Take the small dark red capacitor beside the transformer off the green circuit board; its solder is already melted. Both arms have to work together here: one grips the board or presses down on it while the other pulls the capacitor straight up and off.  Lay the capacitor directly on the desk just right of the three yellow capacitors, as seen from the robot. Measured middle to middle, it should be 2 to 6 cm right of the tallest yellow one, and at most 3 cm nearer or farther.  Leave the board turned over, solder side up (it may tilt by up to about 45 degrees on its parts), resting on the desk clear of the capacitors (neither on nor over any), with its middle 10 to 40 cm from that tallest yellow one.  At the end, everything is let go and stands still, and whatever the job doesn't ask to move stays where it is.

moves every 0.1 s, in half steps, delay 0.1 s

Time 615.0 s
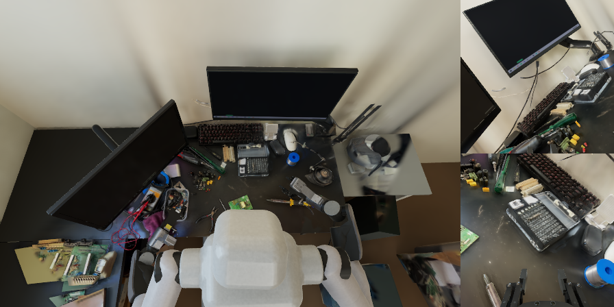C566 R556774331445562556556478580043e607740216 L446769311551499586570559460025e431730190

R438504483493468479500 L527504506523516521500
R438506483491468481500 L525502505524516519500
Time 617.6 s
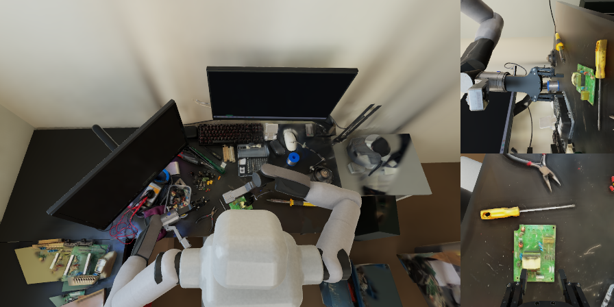C566 R512790316476596490462500592043e603725298 L472774313589500545500600500025e406735217

hold
hold
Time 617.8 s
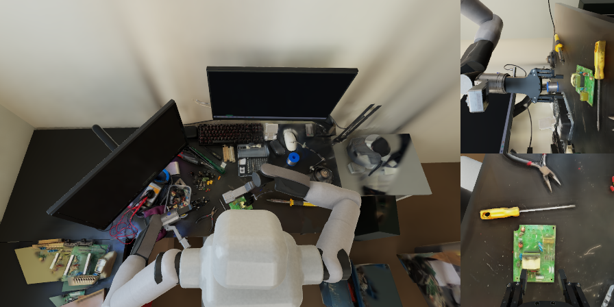C566 R512790316476596490461500592043e603725298 L472774313589500545500600500025e406734217

hold
R503502496
R503506492
R504510488
R504510484e509478507
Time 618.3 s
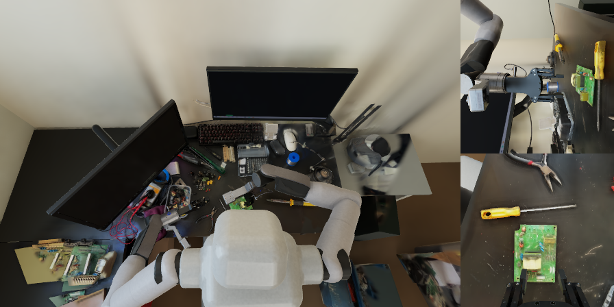C566 R512790315476596490461500592043e604725298 L472774313589500545500600500025e406734217

R506510487e511472510
R511508495
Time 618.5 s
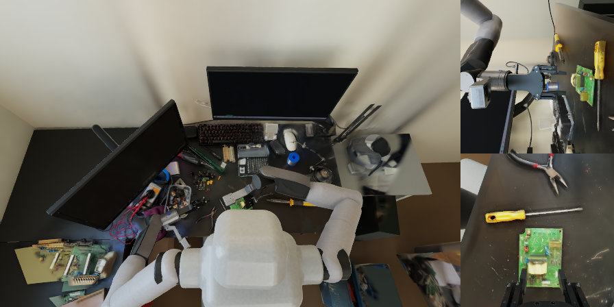C566 R512792313475596490461500592043e605723298 L472774313589500545500600500025e406734217

R507508491
R505506491
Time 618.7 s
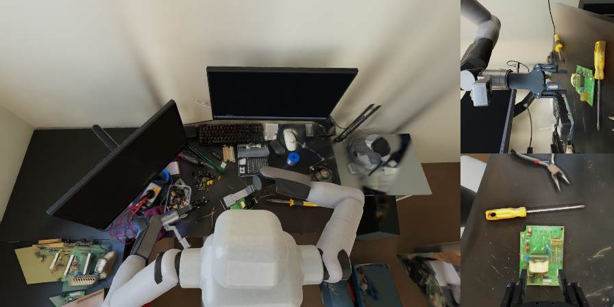C566 R513792312476596490461500592043e605722298 L472774313589500545500600500025e406734217

R501510494e501486506
R498514498e499486510
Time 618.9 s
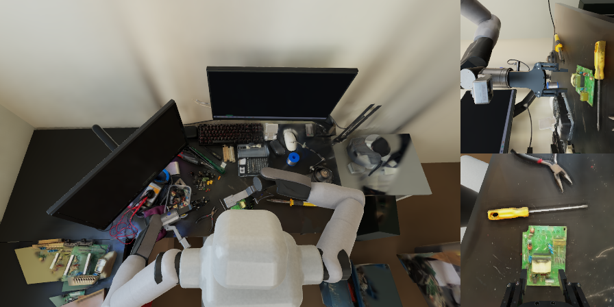C566 R512793311475596489461500592043e606722298 L472774313589500545500600500025e406734217

R500514502
R496512499
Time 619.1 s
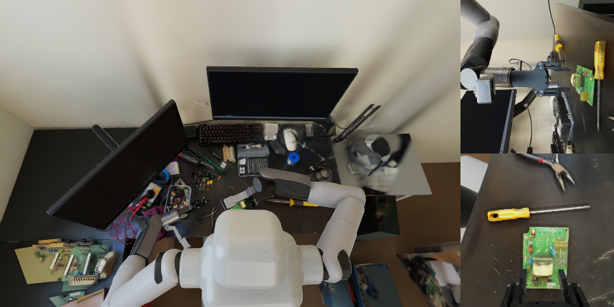C566 R513794311476596490461500592043e605721299 L472774313589500545500600500025e406734217

R494514499
R496516497
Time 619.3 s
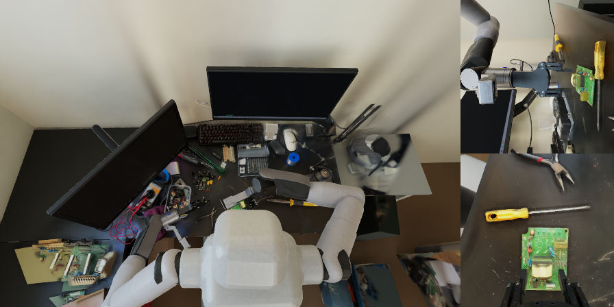C566 R512795312476596490461500592043e605721299 L472774313589500545500600500025e406734217

R497516495
R497516495
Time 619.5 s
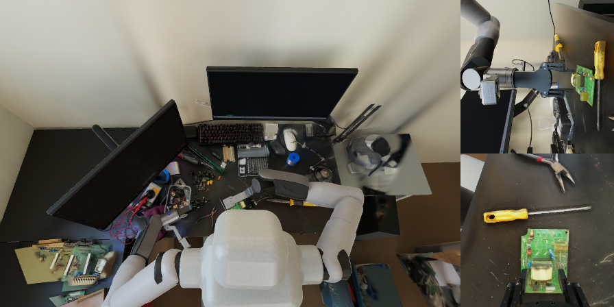C566 R512797311476596490461500592043e604722299 L472774313589500545500600500025e406734217

R496514497e493498505
R498510498e495496505
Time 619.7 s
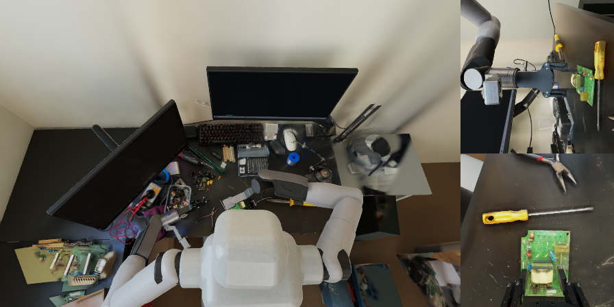C566 R511798311475596490461500592043e604722299 L472774313589500545500600500025e406734217

hold
hold
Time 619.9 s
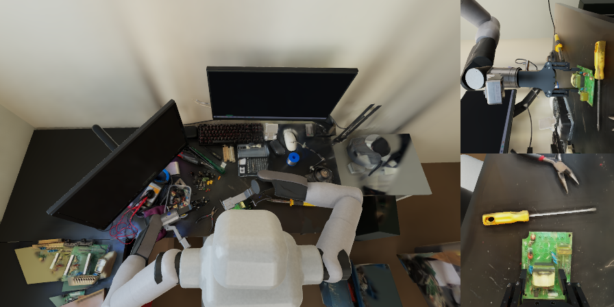C566 R511799311476596490461500592043e604722299 L472774313589500545500600500025e406734217

hold
R498500502502500500460
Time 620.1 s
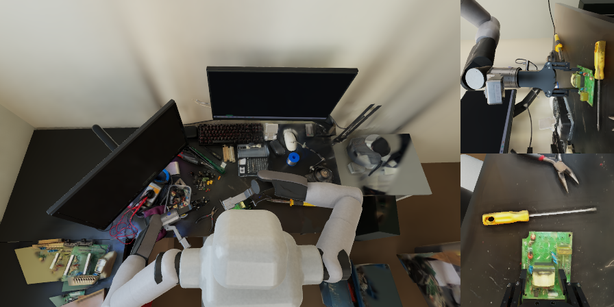C566 R511799311476596490461500592043e604722299 L472774313589500545500600500025e406734217

R498500502502500500460
R500500500500500500471
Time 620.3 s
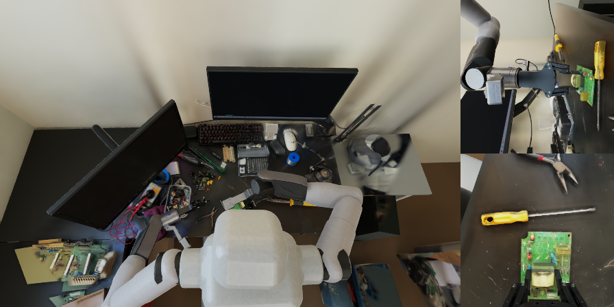C566 R511799311476596490461500592029e604722299 L472774313589500545500600500025e406734217

R500500500500500500472
R500500500500500500472
R500500500500500500472
R503470505 L523502507
R507440509 L547504512
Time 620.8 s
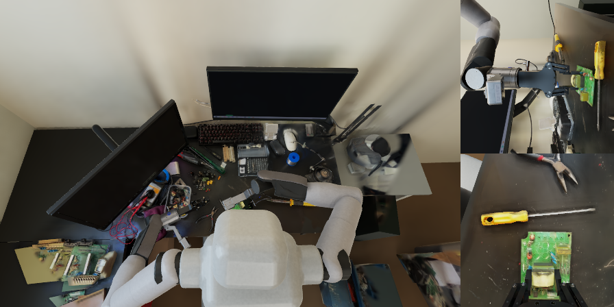C566 R512797310476597489461501592029e604721300 L473775313589501545499600500025e406735218

R504448513 L541498510
R513454524502498500490 L541498512
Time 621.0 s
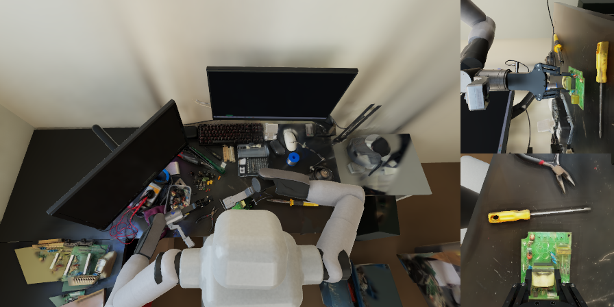C566 R513791312476597489461500592029e605718301 L478775315589501545500600500025e408738218

R522448529 L552504517
R516456530 L543500512e511516512
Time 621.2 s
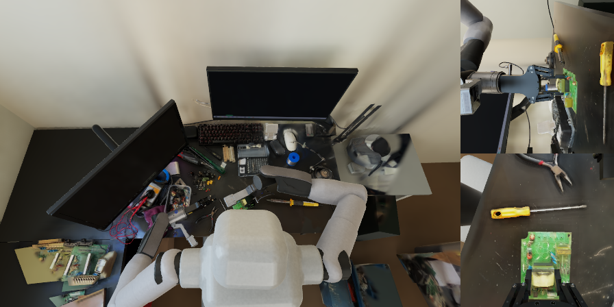C566 R514787314477597489460501592029e606716301 L482776316589501545499600499025e410739219

R518466533502498500490e513454508 L546498514e512518514
R526466534500496500490e515446508 L560506516
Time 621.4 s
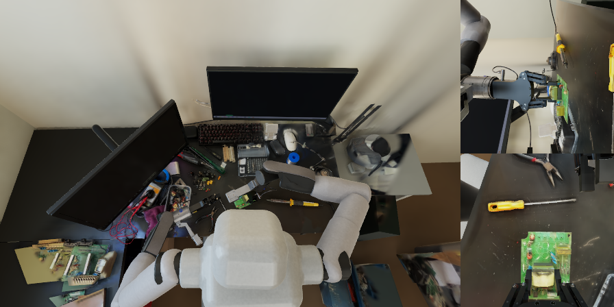C566 R515784315476596488459501591029e608711302 L486776317589501545499600500025e412741220

R530468546 L560500516
R531474542502498500490 L558500516
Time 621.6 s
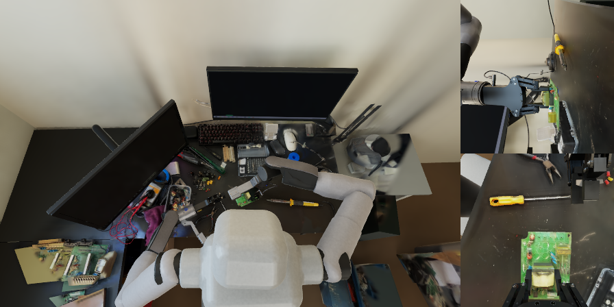C566 R519780320476597489458500591029e609707302 L492777319589500545500600499025e414744221

R529478538 L558502518
R527480538e510462501 L554500515
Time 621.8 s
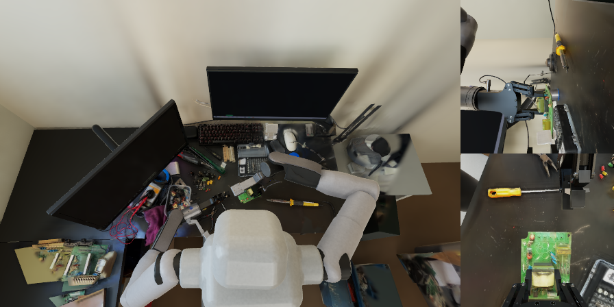C566 R522779324476597489457500590029e610705302 L498777320589501545500600499025e417747222

R517484526500500500490e505462505 L537500511
R519488527 L531502508
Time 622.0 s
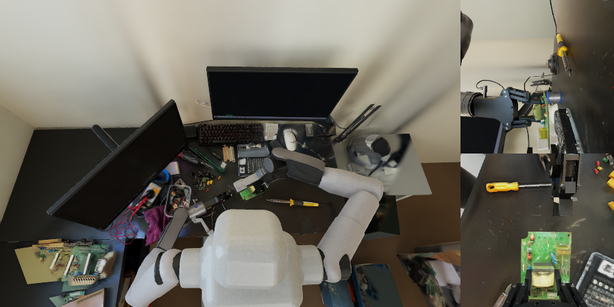C566 R523777326476596488457500590029e611702302 L502777322589500545500600500025e419748223

R517490524 L527504508
R517492523500498500490 L525502507
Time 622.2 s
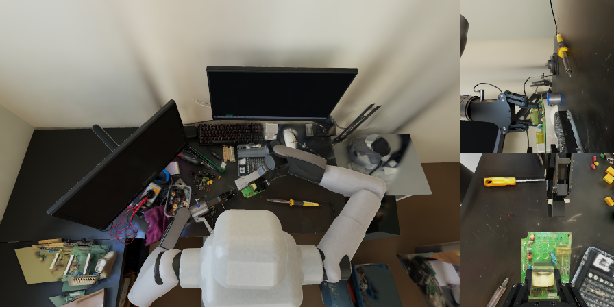C566 R525776328476597489457500590029e611700302 L505777322589500545500600500025e421750224

R514494518e502472502 L521502507
R512496514e502468502 L518502504
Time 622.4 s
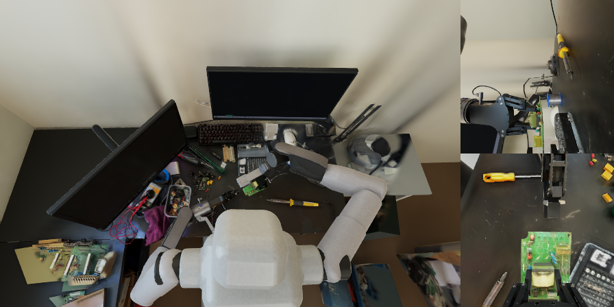C566 R526776330476596488456501590029e612698302 L507777323589500545500600500025e422751225

R512494516 L516502504
R508494513 L514502504
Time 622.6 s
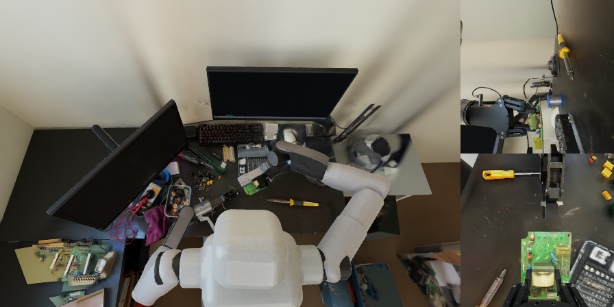C566 R527775331477597488455500590029e612696302 L508778324589500545500600500025e423751225

R509496511 L514500504
R509496511 L514502504
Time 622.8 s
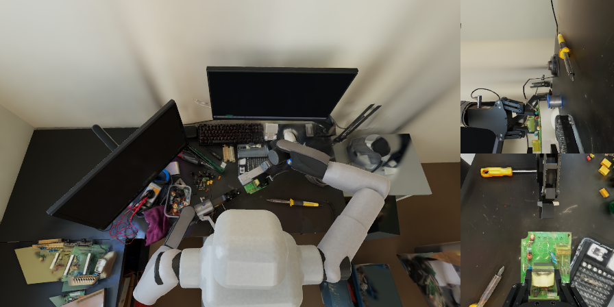C566 R527775332477597488455500590029e612695302 L509778324589500545500600500025e424752225

R507496507e500474502 L510502503
R503498505e497476504 L504502501
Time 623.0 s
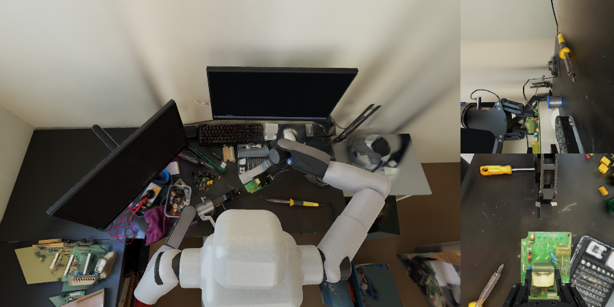C566 R528775332476596488456500590029e612694302 L510778324589500545500600500025e424752226

R503498505 L502500500
hold
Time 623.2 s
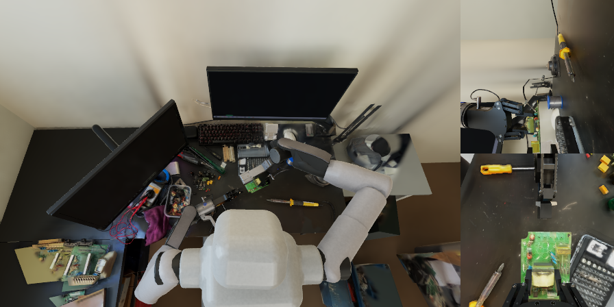C566 R529775333477597488456500590029e612692303 L510778324589500545500600500025e424752226

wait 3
L519500509502502502500
L532500516
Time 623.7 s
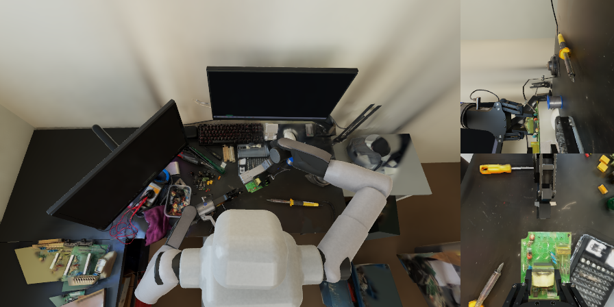C566 R528775333477597488456500590029e612692303 L511778325589501545499600500025e425753227

L536498517
L521500511
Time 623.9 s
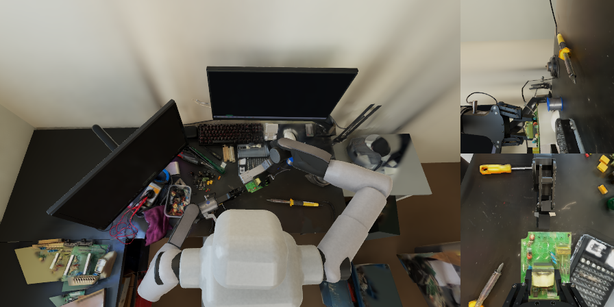C566 R528775333477597488456500590029e612692303 L515778327590501544499600501025e427754228

L517500508
L517502508
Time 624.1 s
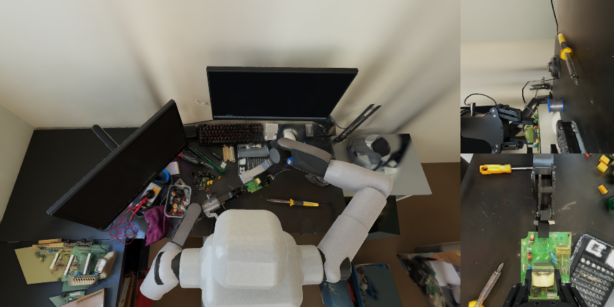C566 R528775333477597488456500590029e612692303 L516778327590501544499600501025e428755229

L517500508
L513500508
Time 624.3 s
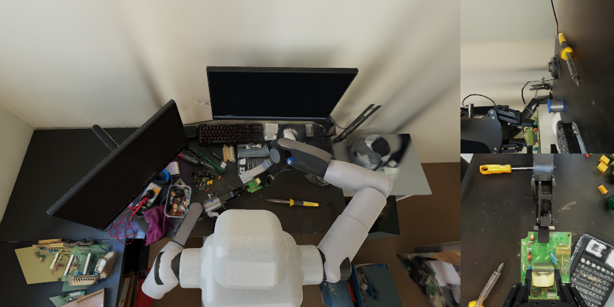C566 R528775333477597488456500590029e612692303 L518778328590500544499600501025e429755230

L513500508
L513502506
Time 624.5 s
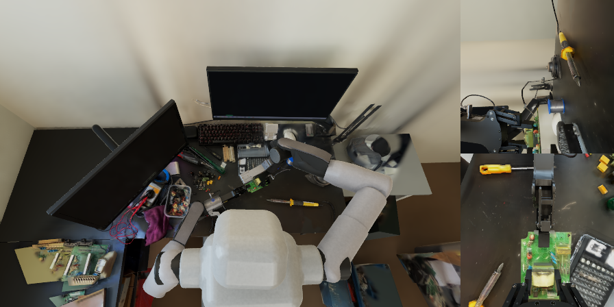C566 R528775333477597488456500590029e612692303 L519778329590500544499600501025e430756230

L511502506
L511502506
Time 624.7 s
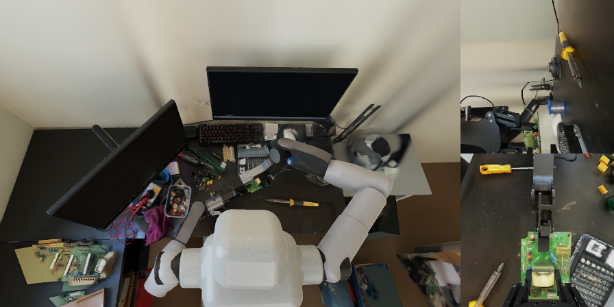C566 R528775333477597488456500590029e612692303 L521778329590500544499600501025e431756231

L507500505
hold
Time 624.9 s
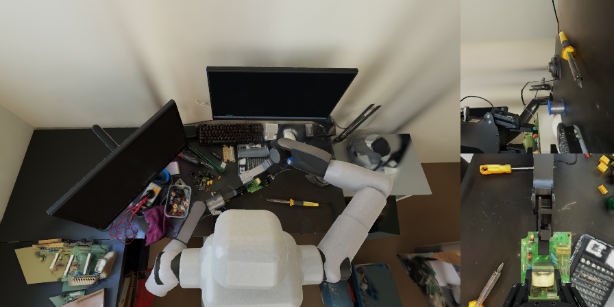C566 R528775333477597488456500590029e612692303 L522778330590500544499600501025e432757232

hold
hold
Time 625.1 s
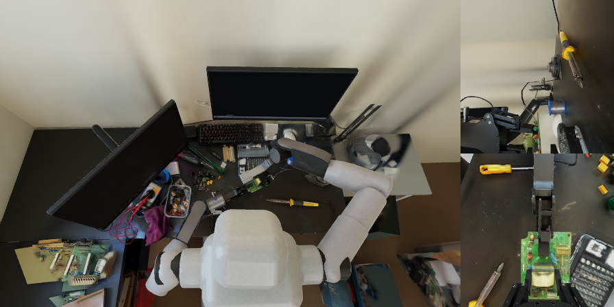C566 R528775333477597488456500590029e612692303 L522778330590500544499600501025e432757232

hold
L500502500500500500475
L500500500500500500475
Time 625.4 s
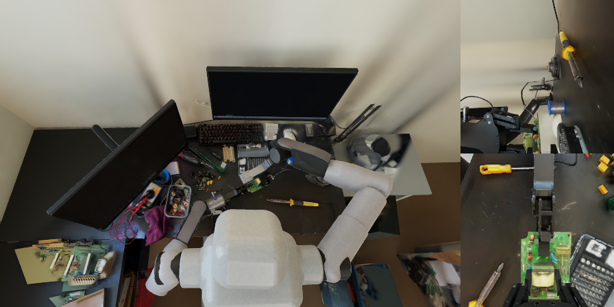C566 R528775333477597488456500590029e612692303 L522778330590501544499600501013e432757232

L500500500500500500486
hold
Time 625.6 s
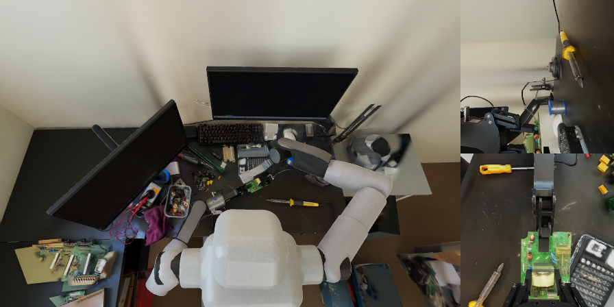C566 R528775333477597488456500590029e612692303 L522778330590500544500600501004e432757232

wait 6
R500500502500500500514
R500500502500500500509
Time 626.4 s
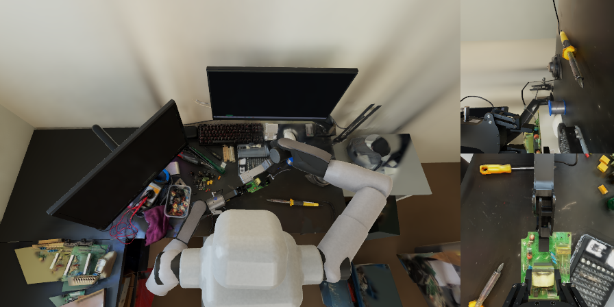C566 R528775333477597488456500590030e612692303 L522778330590500544499600501004e432757232

R500500500500498500507
L500494500
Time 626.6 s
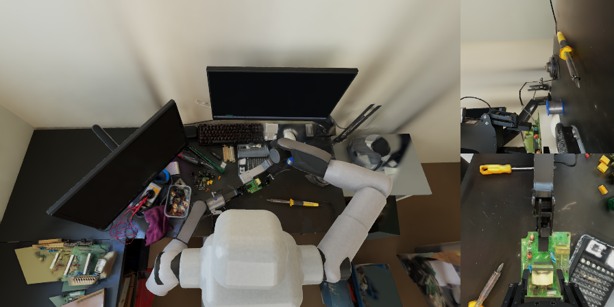C566 R528775333476596488455500589038e612692303 L522779330590502544498600500004e432757232

L500494500
L500496500
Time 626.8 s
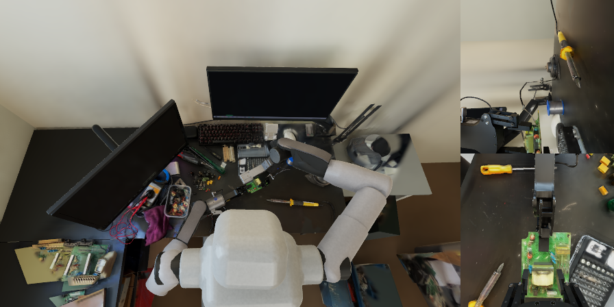C566 R528775333476596488455500589038e612692303 L522778330590501544499600500004e432757232

R511500508505500491500
R516498512508500485500
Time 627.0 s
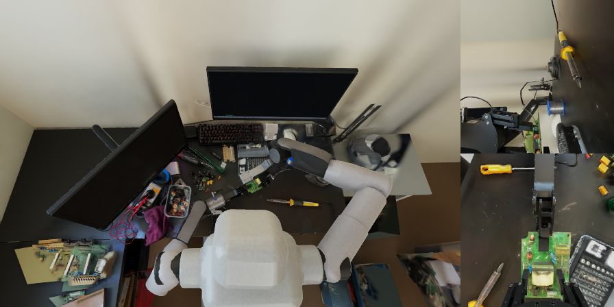C566 R529775334479597490456500590038e611692303 L522778330590501544499600501004e432757232

R515498510508498485500
R510500503503498492500
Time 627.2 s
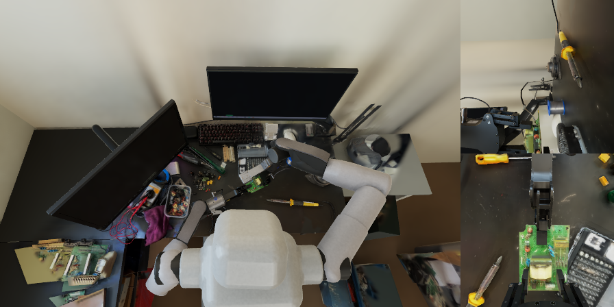C566 R531774335484598493455500590038e610690304 L522778330590501544499600501004e432757232

R508500503503500492500e489470507
R511500506505500491500e487464508
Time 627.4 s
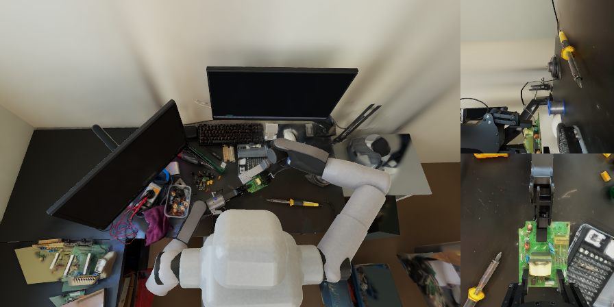C566 R531775335486599493456500590038e609688305 L522778330590501544499600501004e432757232

R515496512508498489500
R513498508506498489500
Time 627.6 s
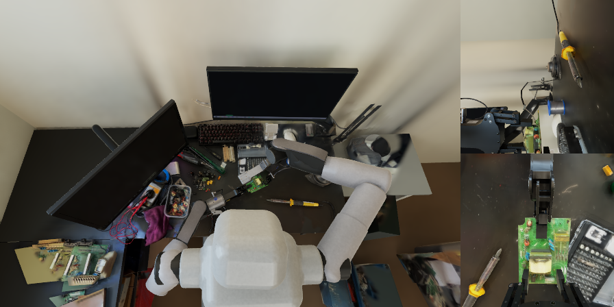C566 R533774336490599495455500589038e608685305 L522778330590501544499600501004e432757232

R509500507505500491500
R504500501
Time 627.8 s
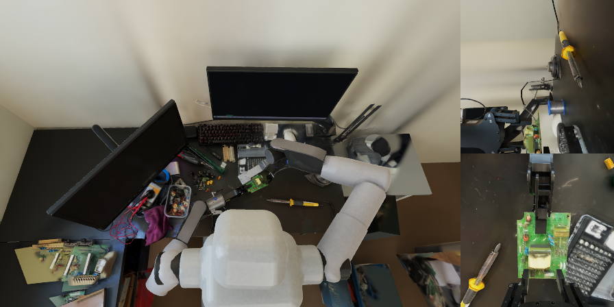C566 R534774337493600497455499589038e607684306 L522778330590501544499600501004e432757232

Re496486501
Re496486501
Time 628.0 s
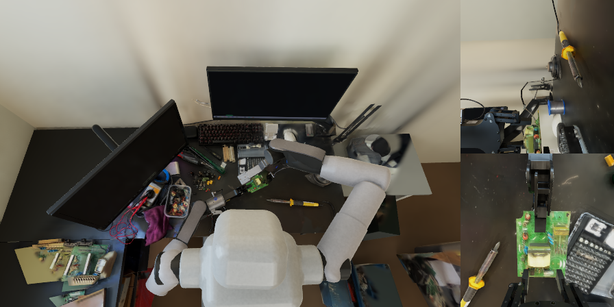C566 R534774337494600497456499590038e607683306 L522778330590501544499600501004e432757232

hold
hold
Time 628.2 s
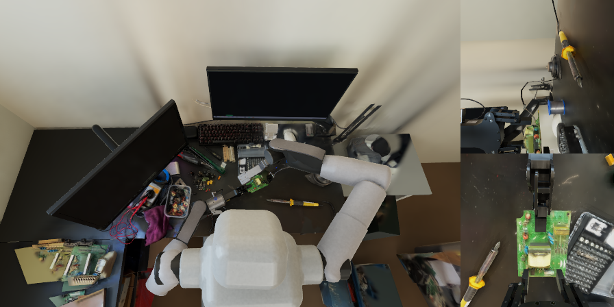C566 R534774337494600498455499590038e606683306 L522778330590501544499600501004e432757232

hold
hold
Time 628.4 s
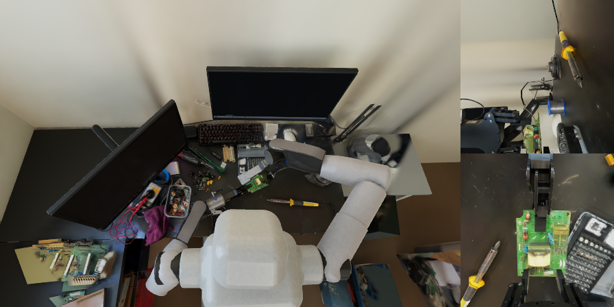C566 R534774337494600498455499589038e606682306 L522778330590501544499600501004e432757232

hold
hold
hold
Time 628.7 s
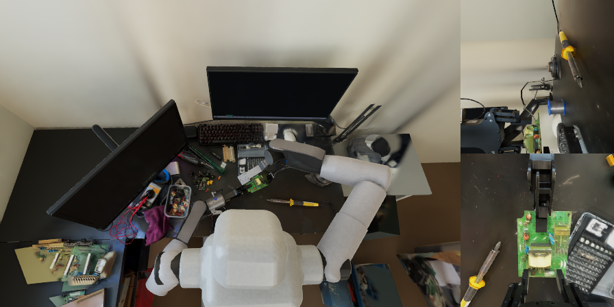C566 R534774337494600498455499589038e606682306 L522778330590501544499600501004e432757232

hold
hold
R498504500498500500476
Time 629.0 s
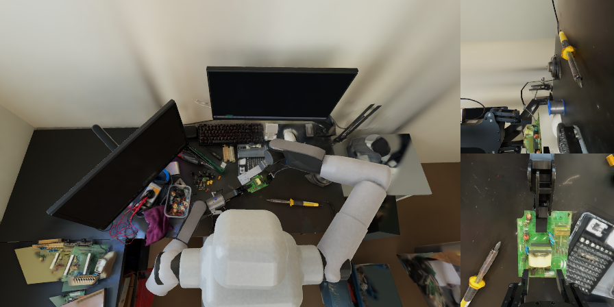C566 R534774337494600498455499589034e606682306 L522778330590501544499600501004e432757232

R495510495498500502476
R496508497500500500484
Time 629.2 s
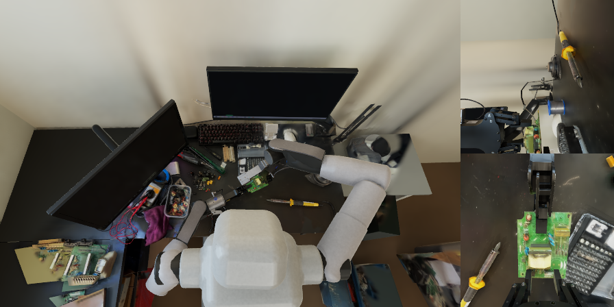C566 R534774337494600497455500589017e606683306 L522778330590501544499600501004e432757232

R501508496
R500508498
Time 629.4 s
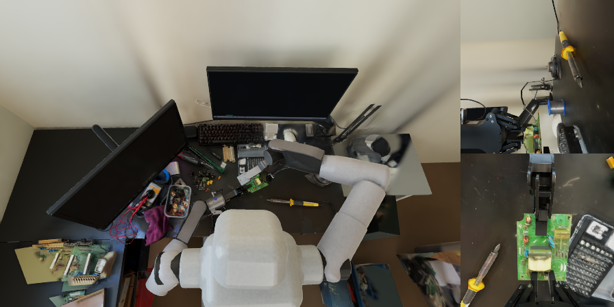C566 R533775337494600497455499589014e606683307 L522778330590501544499600501004e432757232

R502510498e494488503
R502510500e494486503
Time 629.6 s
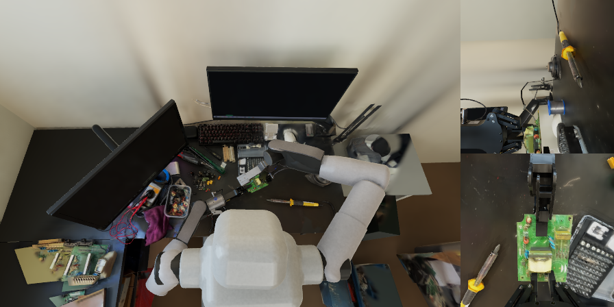C566 R533776336493600497455500589014e605682307 L522778330590501544499600501004e432757232

R502504502
hold
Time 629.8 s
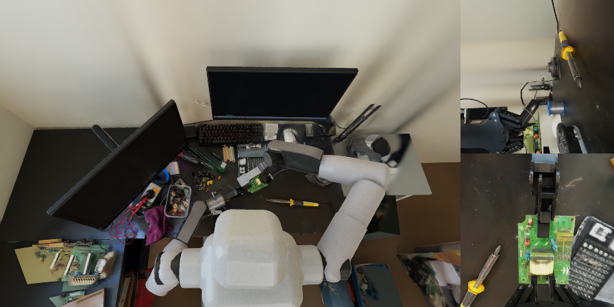C566 R533777336494600497455500589014e605681307 L522778330590501544499600501004e432757232

hold
R502502502
